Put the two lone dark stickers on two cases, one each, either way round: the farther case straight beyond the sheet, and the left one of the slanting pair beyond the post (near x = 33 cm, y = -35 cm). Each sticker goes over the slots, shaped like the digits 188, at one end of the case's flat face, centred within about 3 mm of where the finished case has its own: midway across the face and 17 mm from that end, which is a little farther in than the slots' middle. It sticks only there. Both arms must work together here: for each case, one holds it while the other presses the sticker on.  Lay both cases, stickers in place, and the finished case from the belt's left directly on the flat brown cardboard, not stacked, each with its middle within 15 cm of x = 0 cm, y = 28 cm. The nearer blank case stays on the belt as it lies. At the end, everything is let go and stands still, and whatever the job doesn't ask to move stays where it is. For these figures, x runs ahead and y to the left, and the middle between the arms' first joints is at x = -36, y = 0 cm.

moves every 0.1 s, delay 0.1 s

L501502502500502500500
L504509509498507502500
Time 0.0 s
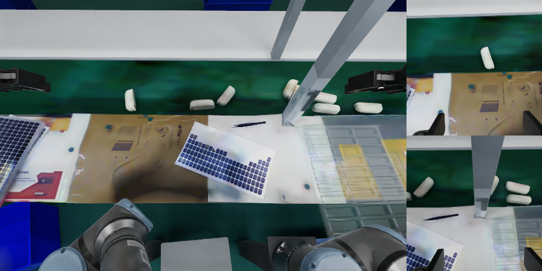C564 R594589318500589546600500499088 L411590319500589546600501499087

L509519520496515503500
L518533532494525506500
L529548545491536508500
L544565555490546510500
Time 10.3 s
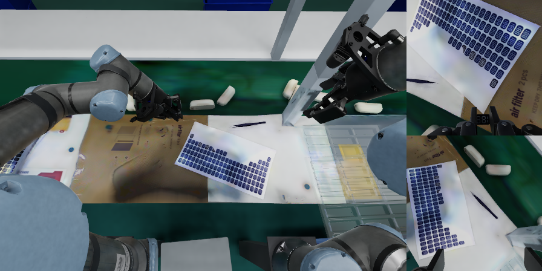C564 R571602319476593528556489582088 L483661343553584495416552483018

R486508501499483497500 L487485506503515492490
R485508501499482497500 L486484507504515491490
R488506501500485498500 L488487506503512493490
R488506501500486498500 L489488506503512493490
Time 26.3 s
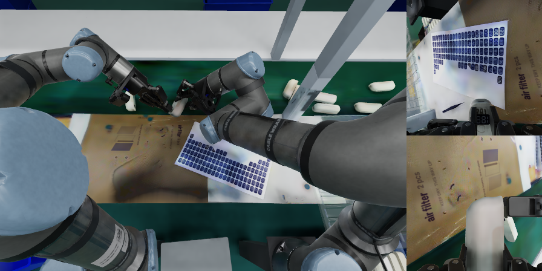C564 R483658357429570509433430524039 L475654346566571475434571524018

L503504498
L503504499
L503504499
L503504499
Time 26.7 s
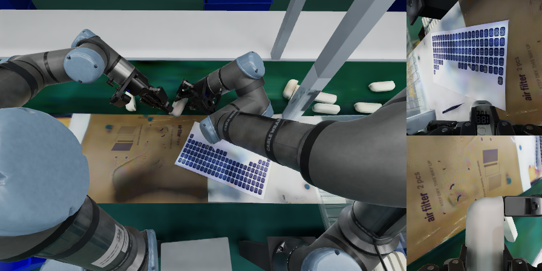C564 R483658357429570509433429524039 L476654346566571475434571524018

L504504498
L503504498
L503503498
R498498500 L502502498
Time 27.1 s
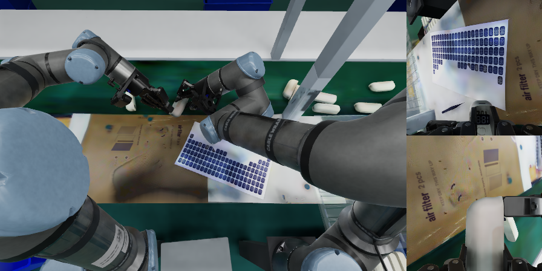C564 R483659357429570509433430525039 L476655346566571476434571525018

R498498500 L502502498
R498498500 L502502498
R498498500 L502502499
R498498500 L502502499
R498498500 L502502499
R498498500 L502502499
R498498500 L502501499
R498498500 L502501499
R498498500 L502501499
R498498500 L502501498
R498498500 L501501499499500500514
R498497500 L501500499499500500508
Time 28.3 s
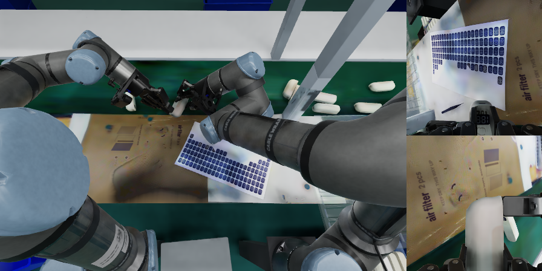C564 R483659357430570509433430525039 L476655346566571476434571524018

R498497500 L500500499499500500508
R498497500 L500499499499500500508
R498498500 L499499499
R499498500 L499498500
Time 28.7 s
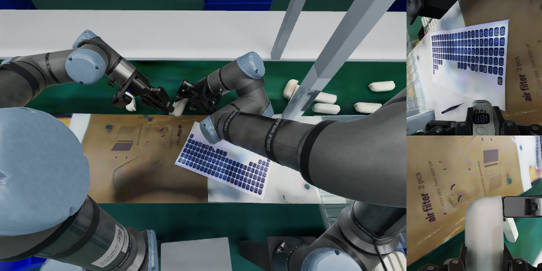C564 R483659357429570509433430525039 L476655346566571475434571524026

R499498500 L496495501
L494493502
L490490504500500500536
L487487505501500500536
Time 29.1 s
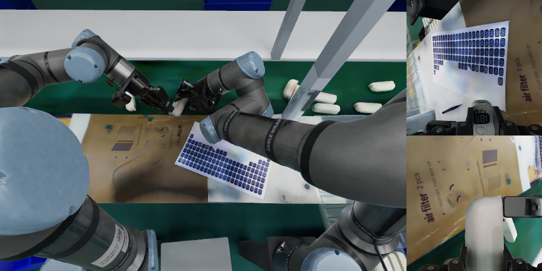C564 R483658357429570509434429524039 L476654346566570475434571524026

L486484506501500500536
L485483506501500500535
L488486505500500500521
L491490503500500500505
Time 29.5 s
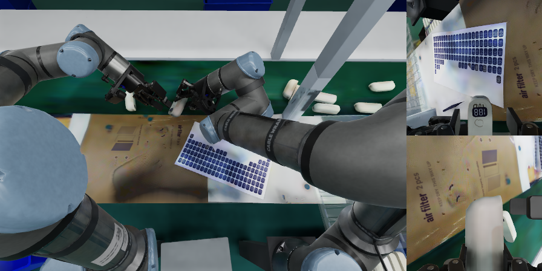C564 R483658357429570509434429524039 L473651347566571475434571524059

L495494502
L497496501
L498498501
hold
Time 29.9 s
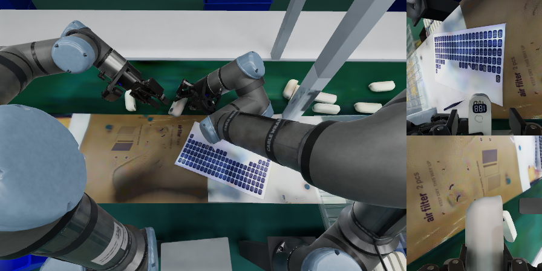C564 R483658357429570509433429524039 L471649347566570475434571524062

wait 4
L498503501500499502500
L489513507499498507500
L475527516498495515500
L458543528498491524500
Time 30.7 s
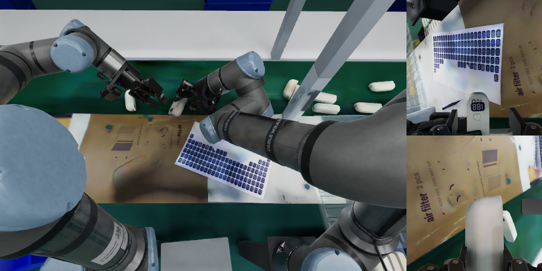C564 R483658357429570509433429524039 L469650349564573476431569523062

L441556541498487533500
L426564553499481540500
L415565563502476544500
L408561569505471545500
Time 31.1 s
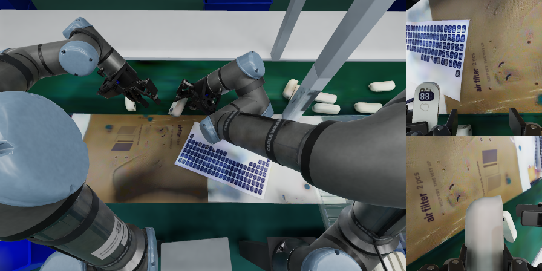C564 R483658357429570509433429524039 L457662357548585480415551515062

L408553570508468544500
L413542566510468540500
L425531557510471533500
L444521544509477525500
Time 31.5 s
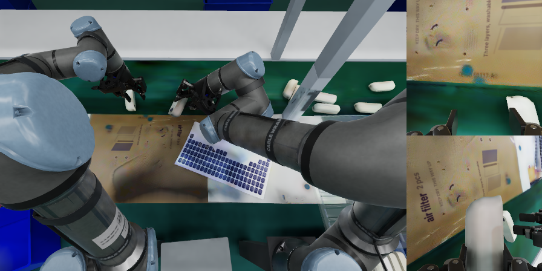C564 R483658357429570509433429524039 L433676374513599494401513491062

L463513529507485516500
L479508517504491509500
L490505508502495505500
L496504504501498502500
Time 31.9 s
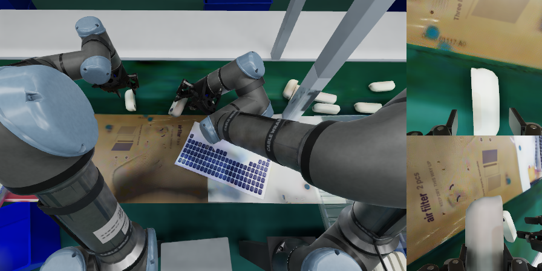C564 R483658357429570509433429524039 L424678381501600499402501479062

L499503502
L500502501
L501502500
L501502499
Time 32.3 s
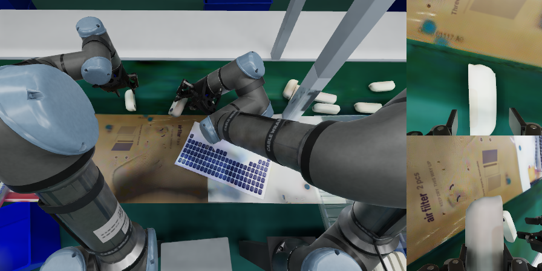C564 R483658357429570509433429524039 L423679382500600500402500478062

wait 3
L500505499
L500509499
L499514500
L499517500
L498519500
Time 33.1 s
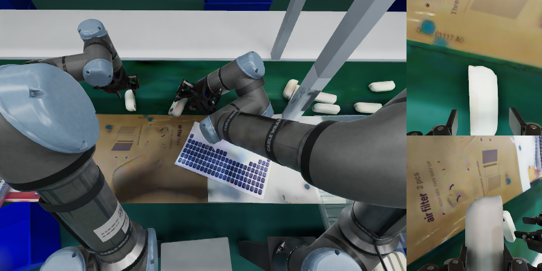C564 R483658357429570509433429524039 L423681381500600500402500478062

L498519500
L498519500
L497520500
L497520500
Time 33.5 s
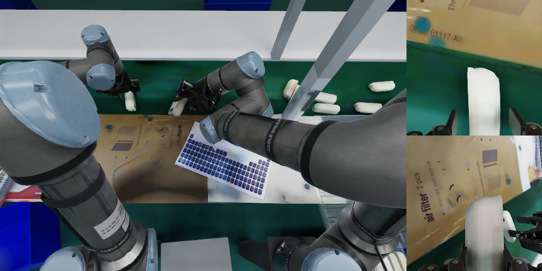C564 R483658357429570509433429524039 L423686381500600500402500478062

L497520499
L498515500500499500460
L498510500500499500460
L498505500500499500460
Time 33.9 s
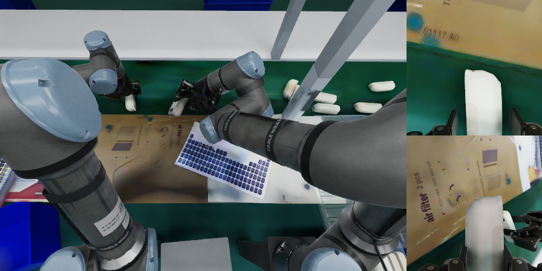C564 R483658357429570509433429524039 L423690381500600500402500478062

L499503500
L499501500500500500460
L499501500500500500461
L499501500500500500461
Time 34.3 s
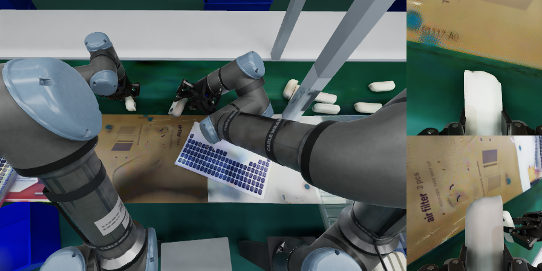C564 R483658357429570509433429524039 L423691381500600500403500478039

L499501500500500500461
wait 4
L500494499
L500488499
L500483499
L500477499
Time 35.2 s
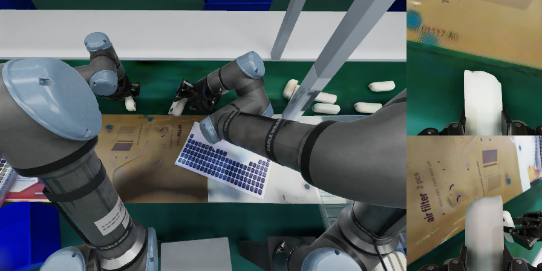C564 R483658357429570509433429524039 L423691381500600500403500478039

L499473502
L499471502
L499471502
L499471502
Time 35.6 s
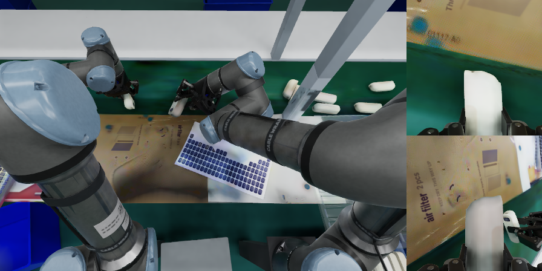C564 R483658357429570509433429524039 L423686381500600500403500478039

L499477501
L499483501
L499488501
L499492501
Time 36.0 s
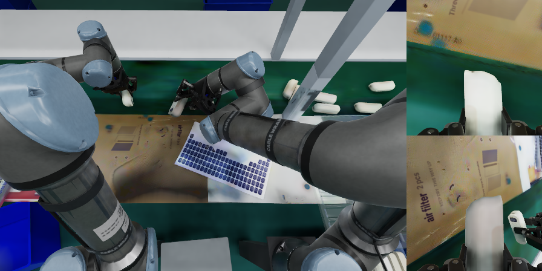C564 R483658357429570509433429524039 L423681381500600500403500478039

L499494502
L500495502
L500497501
hold
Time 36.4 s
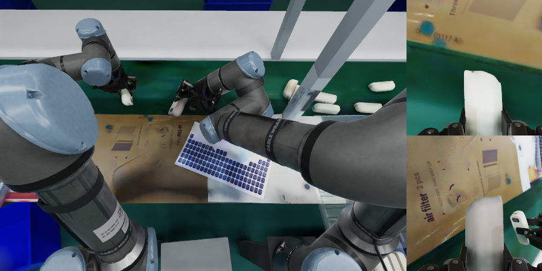C564 R483658357429570509433429524039 L422679381500600500403500478039

hold
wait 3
L497501495
L490500481500499500490
L480499460499498500490
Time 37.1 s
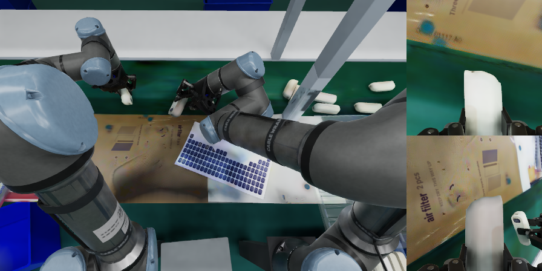C564 R483658357429570509433429524039 L422679381500600500403500478039

L469498436500496500490
L463499412500495500490
L462502391500494500490
L466506377500493500490
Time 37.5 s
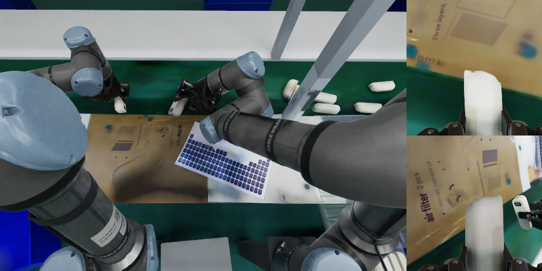C564 R483658357429570509433429524039 L416678368500600500403500475039

L476507401500495500490
L483511398500495500490
L490514399500495500490
L496517399500495500490
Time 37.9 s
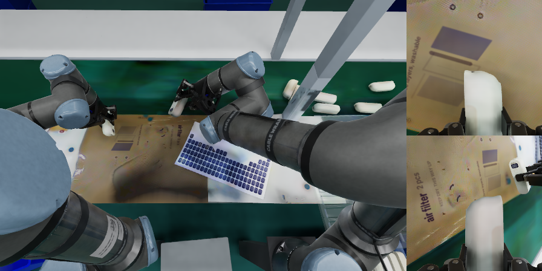C564 R483658357429570509433429524039 L409680342500600500404500471039

L500518407500495500490
L503516427500496500490
L503512451
L503508471
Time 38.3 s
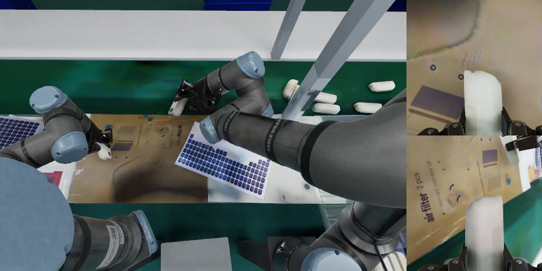C564 R483658357429570509433429524039 L409684318500600500406500467039

L502504485
L501502492
L500501496
L500501498
